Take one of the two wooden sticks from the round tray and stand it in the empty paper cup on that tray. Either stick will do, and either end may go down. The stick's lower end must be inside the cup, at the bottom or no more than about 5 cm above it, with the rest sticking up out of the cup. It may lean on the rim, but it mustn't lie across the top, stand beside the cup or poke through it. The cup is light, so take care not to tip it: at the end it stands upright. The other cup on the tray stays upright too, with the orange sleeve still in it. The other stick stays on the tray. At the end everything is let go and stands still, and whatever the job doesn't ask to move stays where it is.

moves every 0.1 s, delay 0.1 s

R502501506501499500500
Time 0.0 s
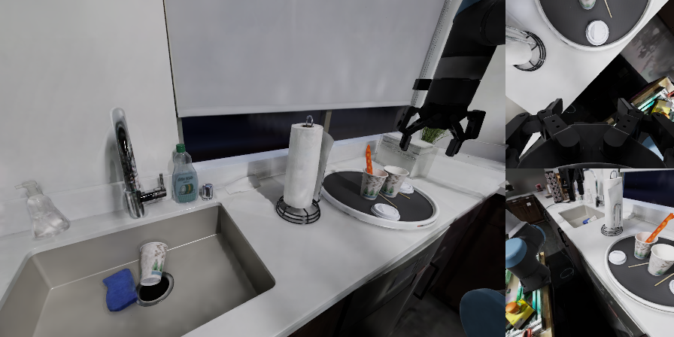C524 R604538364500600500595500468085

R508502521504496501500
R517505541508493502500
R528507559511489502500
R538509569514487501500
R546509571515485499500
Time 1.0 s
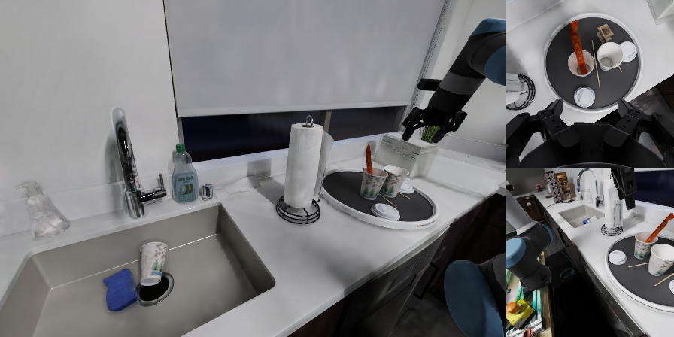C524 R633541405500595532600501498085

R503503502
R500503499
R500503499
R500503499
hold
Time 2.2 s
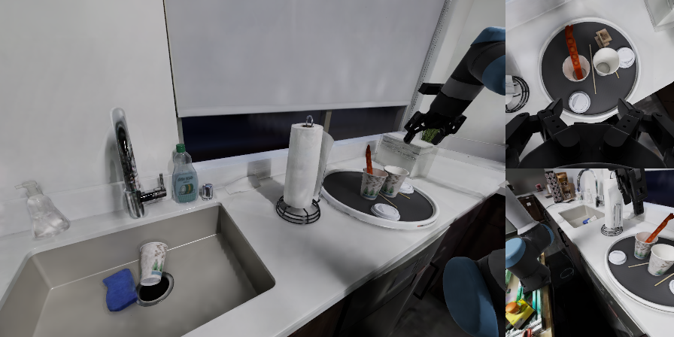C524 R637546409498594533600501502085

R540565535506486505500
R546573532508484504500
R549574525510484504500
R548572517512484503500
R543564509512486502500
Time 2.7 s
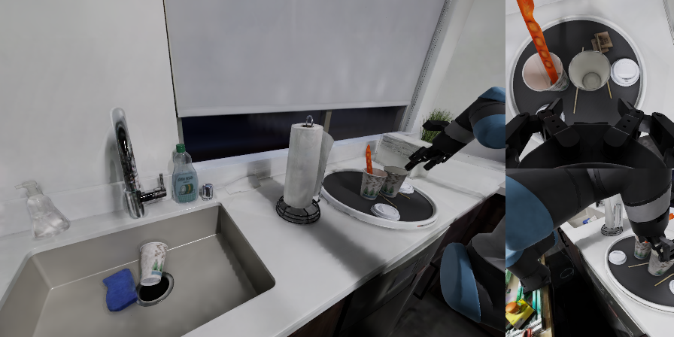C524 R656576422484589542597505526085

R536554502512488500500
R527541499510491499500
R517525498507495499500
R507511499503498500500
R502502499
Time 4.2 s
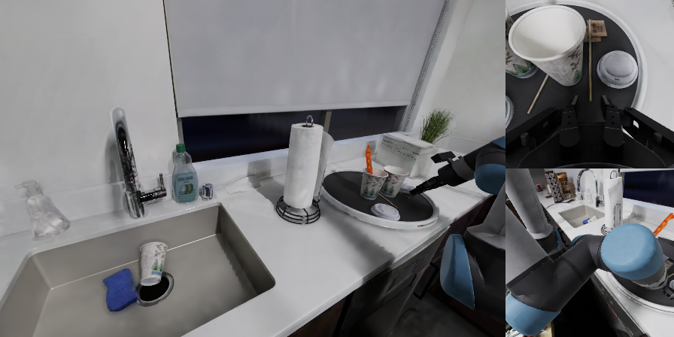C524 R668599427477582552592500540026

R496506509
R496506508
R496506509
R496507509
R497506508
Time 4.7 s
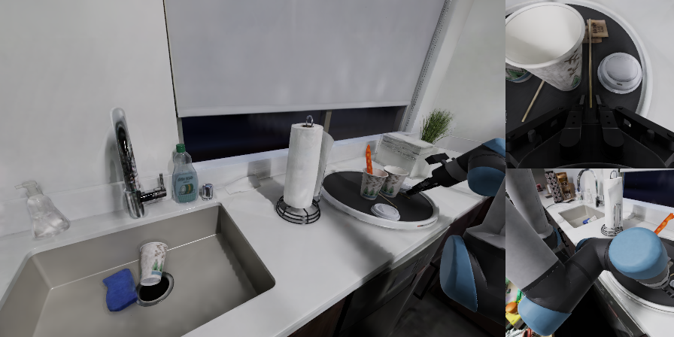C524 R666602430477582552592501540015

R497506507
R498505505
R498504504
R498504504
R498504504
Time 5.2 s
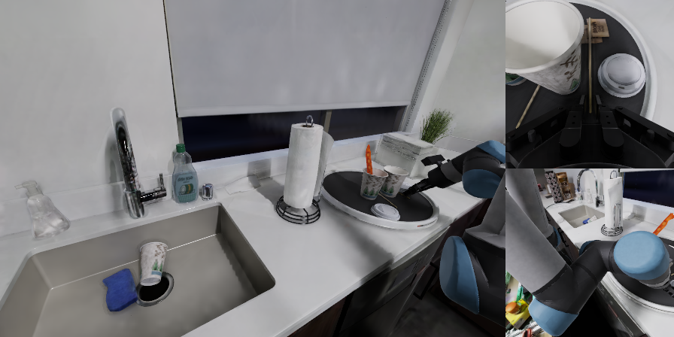C524 R665604432477582552592500540015

R498503504
R499502503
R499502502
R500501501500499500485
R500500501500499500485
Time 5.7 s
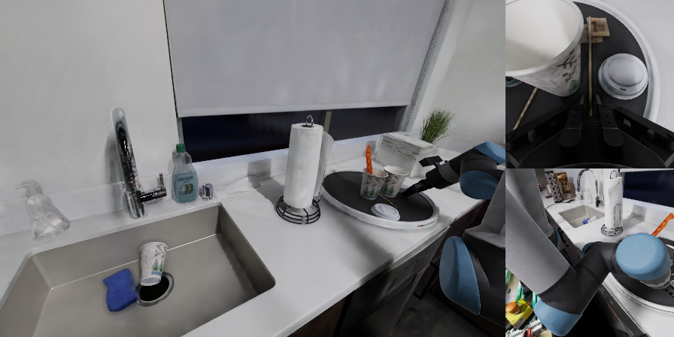C524 R665605433476582552591500540014

R500500501500500500486
hold
hold
hold
R499498500
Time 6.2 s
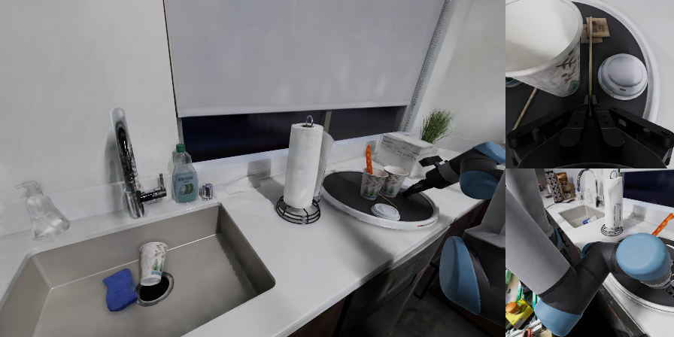C524 R665605433477582552591500540003

R499496500
R500491501500499499497
R502488502499498499497
R504486502498495498497
R505487503497493498497
R504489503497492498497
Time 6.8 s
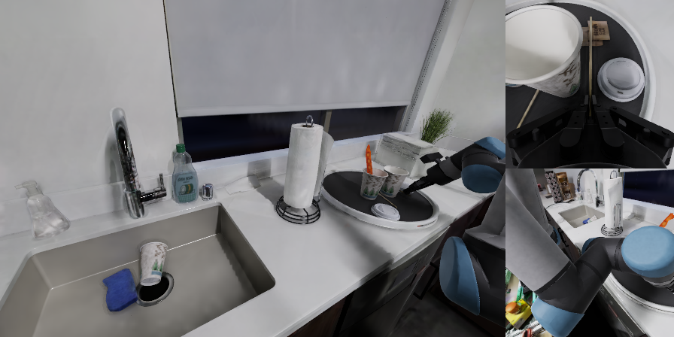C524 R666602434475583550590501544003

R504490503497494498497
R502493501498496498497
R501495501
R500497500
R500497501
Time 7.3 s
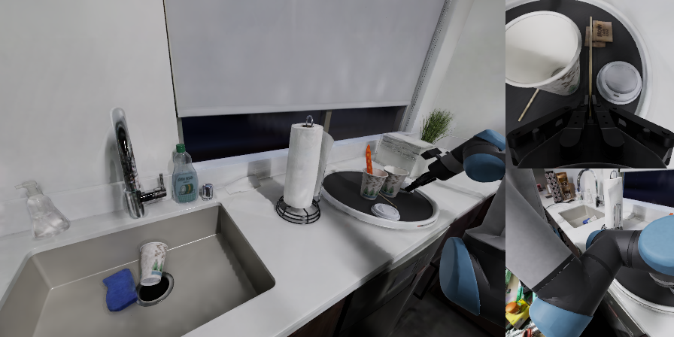C524 R667600434474586544586501550003

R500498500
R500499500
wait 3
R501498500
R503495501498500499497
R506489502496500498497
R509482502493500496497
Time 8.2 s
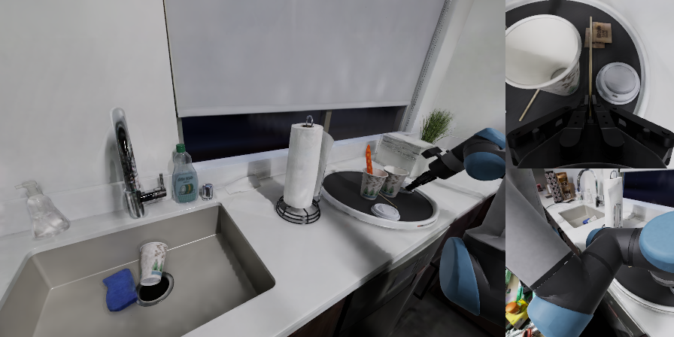C524 R667598434474586544586500550003

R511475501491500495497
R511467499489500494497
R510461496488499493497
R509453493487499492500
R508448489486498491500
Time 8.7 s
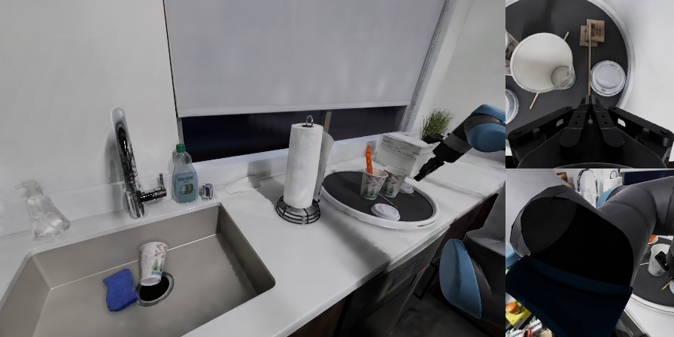C524 R672585434482594529586501551001

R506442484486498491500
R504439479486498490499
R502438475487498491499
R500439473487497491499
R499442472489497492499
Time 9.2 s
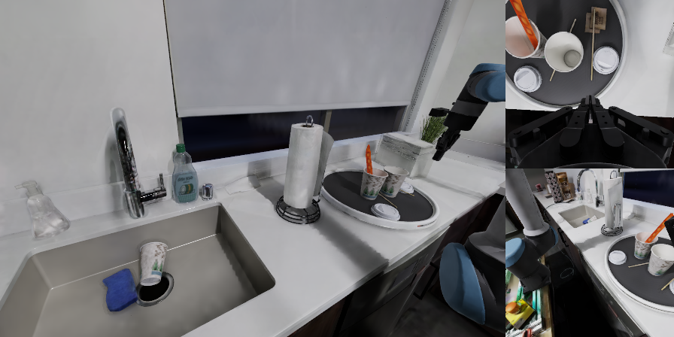C524 R674559425495600507585501553001

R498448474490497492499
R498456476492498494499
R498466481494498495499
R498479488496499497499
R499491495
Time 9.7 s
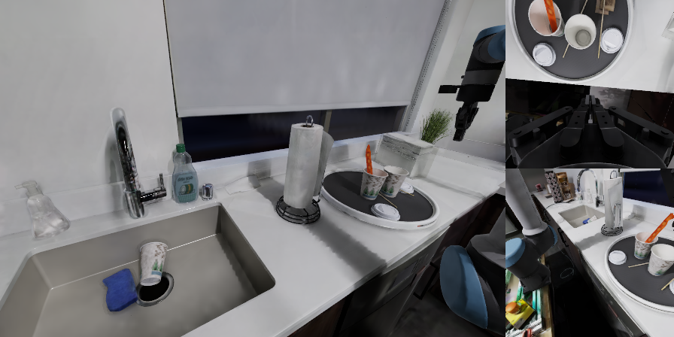C524 R673538414504600493583500556001

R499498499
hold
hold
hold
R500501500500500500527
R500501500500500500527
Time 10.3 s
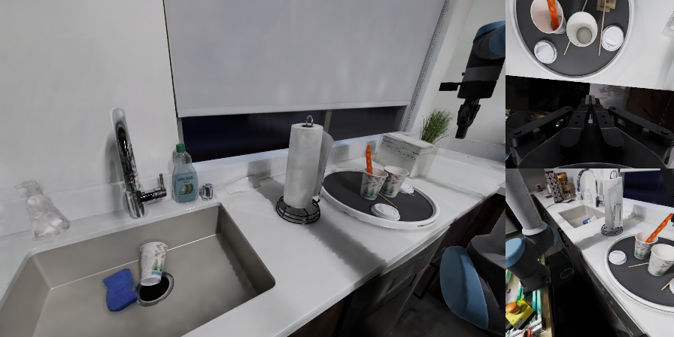C524 R673537413505600492582500557001

R500501500500500500526
R500501500500500500513
hold
hold
R500504502501500501500
R501512506502501502500
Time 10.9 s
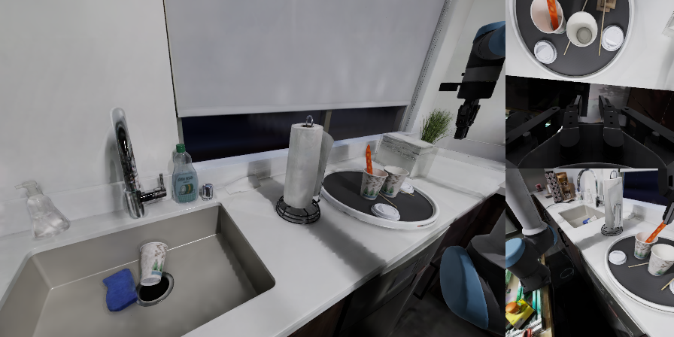C524 R673537414505600492582500557028

R503524512504502504500
R506537518507502506500
R507548522509502508500
R508557524511503509500
R507561523512503510500
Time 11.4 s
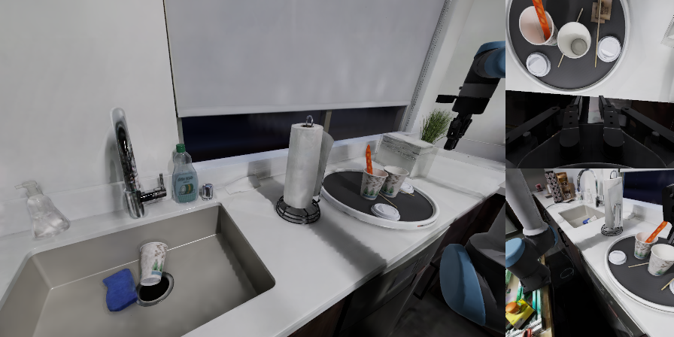C524 R675551420498600502584501555028

R507564521513503511500
R505563518514502511500
R504561515515503511500
R501556510516502510500
R499551506515502509500
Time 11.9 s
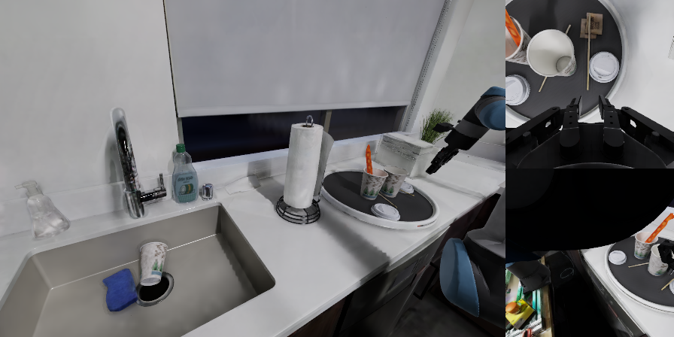C524 R677578429483595525586503551028

R497544501514501508500
R496537499513502507500
R495529496512501506500
R495523496510501505500
R496516495508500504500
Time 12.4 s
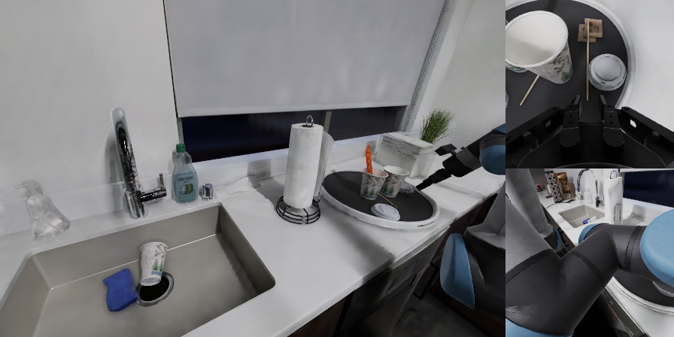C524 R675595430474585545587501550028

R498510497505500502500
R500505498
R501503499
R501502499
hold
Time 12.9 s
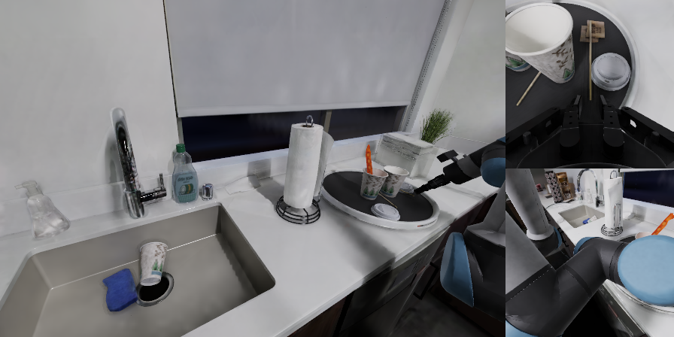C524 R674598429472582550587500550028

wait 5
R499502502500500500487
R497504505500500500487
R495507508500500500488
R495508509
R495509509
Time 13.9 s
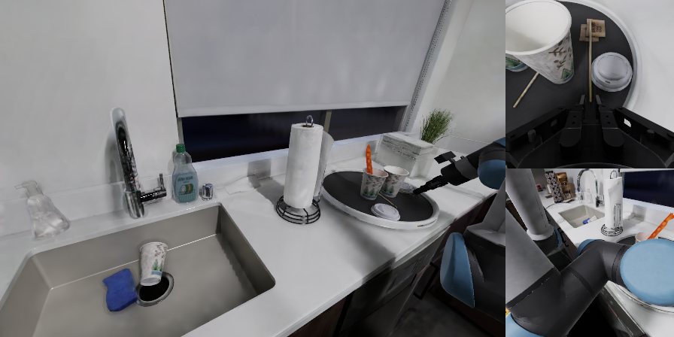C524 R673600430472582550587500550015

R495508509
R496505507
R497504506
R497504505
R497505506
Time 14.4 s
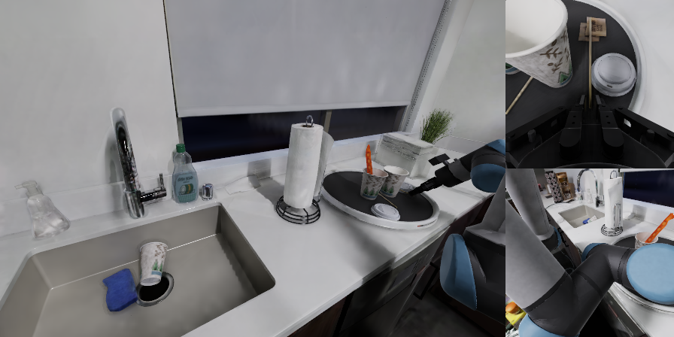C524 R671604433472582550587500550015

R497504505
R498502504
R498501503
R499500503
R499500502
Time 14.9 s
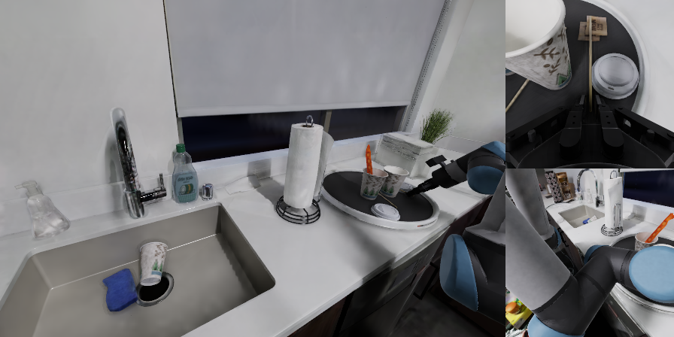C524 R671605434472582550587500550015

R499500502500500500485
R499500501500500500485
R499500501500500500486
hold
hold
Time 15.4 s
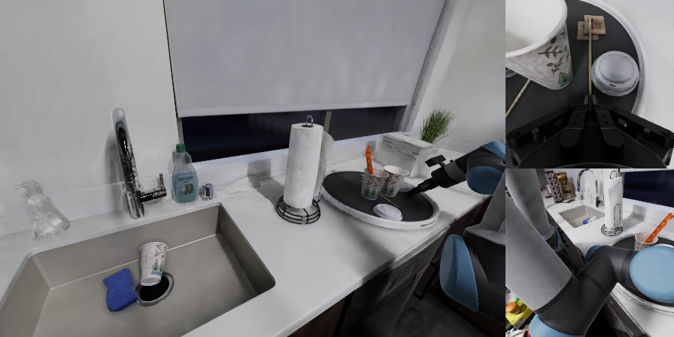C524 R670605435472582550587500550004

hold
R500498500
R500496499
R500492499
R500488499499499500496
R502487501497495498496
R503487502496492497496
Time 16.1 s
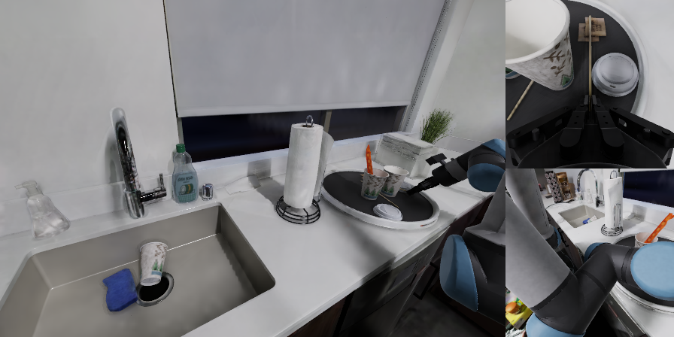C524 R670603434471582549586501550004

R503489502497491497496
R502489501498493498496
R501493501499496499496
R501495501
R500497501
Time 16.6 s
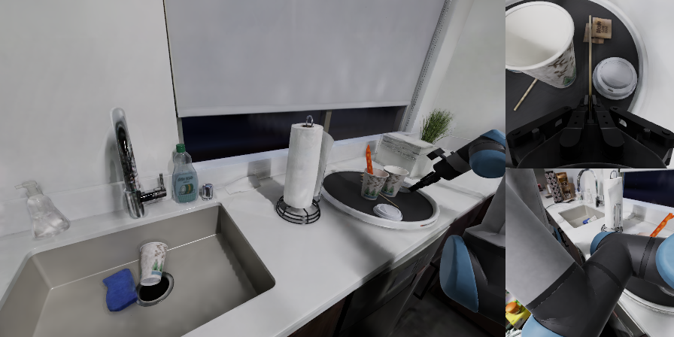C524 R671600435469585542581501559004

R500497500
R500497500
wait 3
R501498501
R503493501497500498496
R506485501494500496496
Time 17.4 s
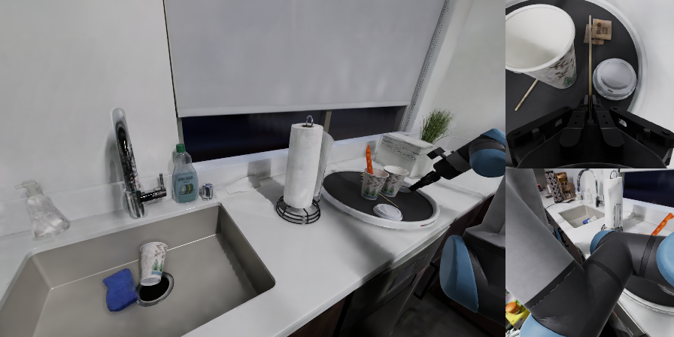C524 R671599435469586542581501559004

R508475500491500494496
R509466499489500493496
R509457497487500492496
R508448493486500490496
R506440487485500489496
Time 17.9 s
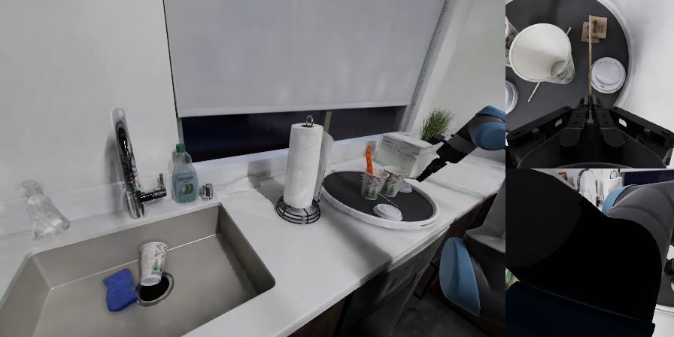C524 R675586434477594527581503559004

R504433481485500488496
R502430477485500488496
R500429473486499488496
R498431471488499488496
R498436470489499489496
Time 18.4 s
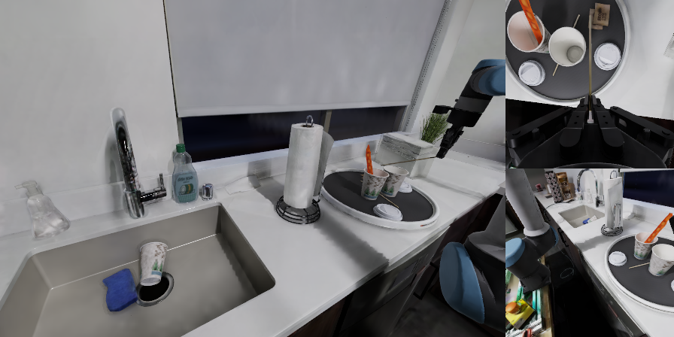C524 R676556424494600503581503559004

R497446473491499491496
R498458478493499493496
R498474486496499495496
R499488494
R499497499
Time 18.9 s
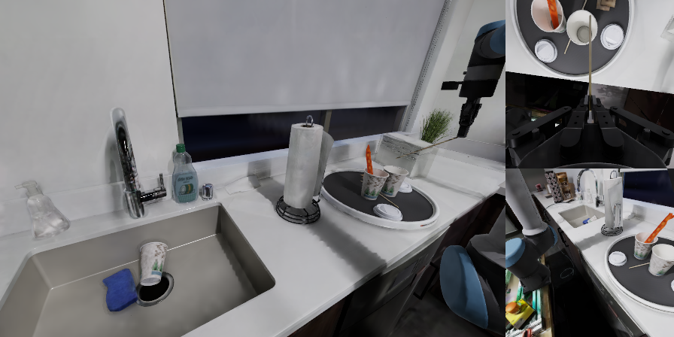C524 R675536414506599491580500560004

hold
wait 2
R496506504496500499496
R486522512486500493496
R471540524475499485496
R460550532470497477496
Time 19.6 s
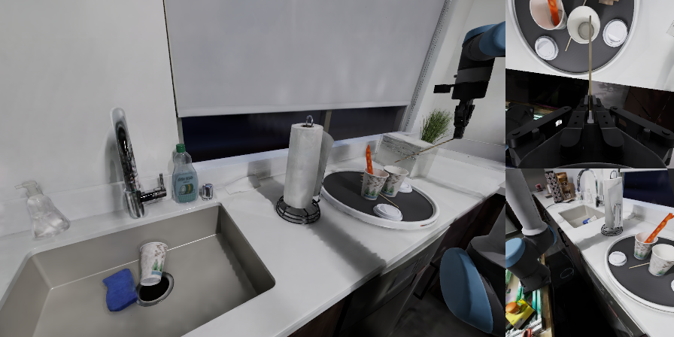C524 R672540417511598481580503560004

R457548534474494475496
R467535526482494480496
R482518513492496490496
R495506504497499497496
R500502500
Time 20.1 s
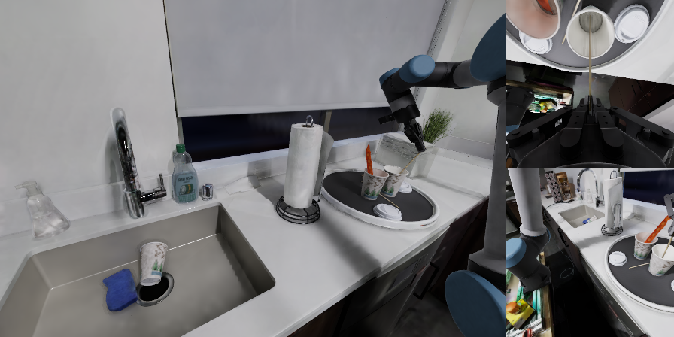C524 R658554428538581455576500564004

R501502500
R501503500
R500503500
hold
hold
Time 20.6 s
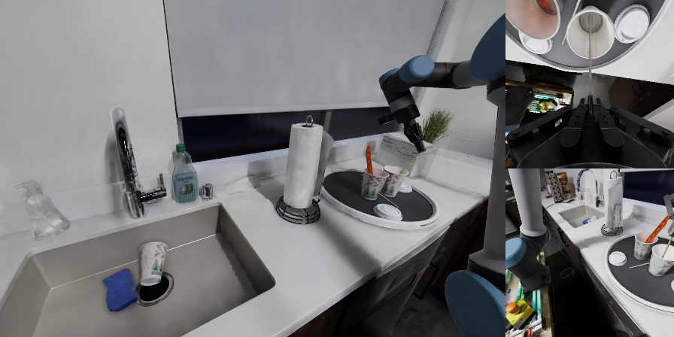C524 R658555428538581455576500564004

hold
R500501500500500500540
R500500500500500500540
R500500500500500500540
R500499500500500500540
R500498501500500500540
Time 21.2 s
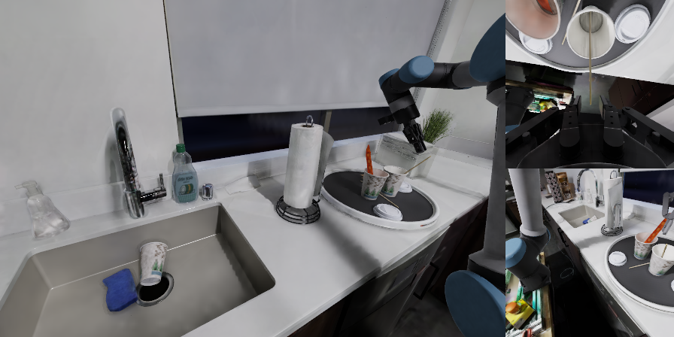C524 R658555428538581455576500564036

R500496501500500500540
R498492502500500500530
R497488503500500500517
R496486504
R496486504
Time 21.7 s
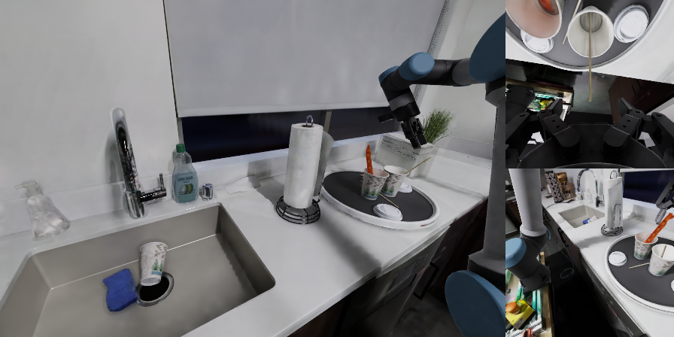C524 R658552428538581455576500564085

R496486504
R496486504
R496486504
R496486504
R496489504
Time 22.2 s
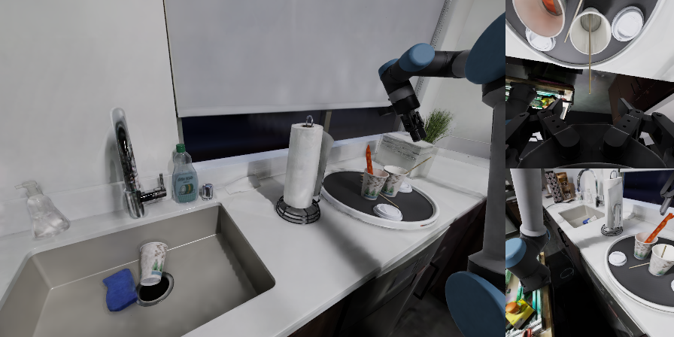C524 R657546430538581455576500564085

R497491503
R498496502
R498497501
hold
hold
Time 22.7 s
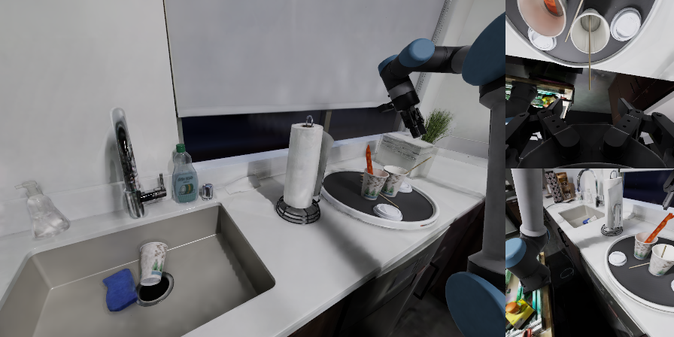C524 R656543431538581455576500564085

hold
hold
hold
hold
hold
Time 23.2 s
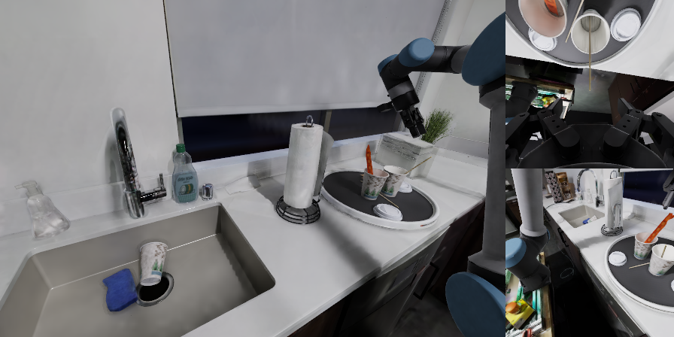C524 R656543431538581455576500564085

hold
hold
hold
hold
hold
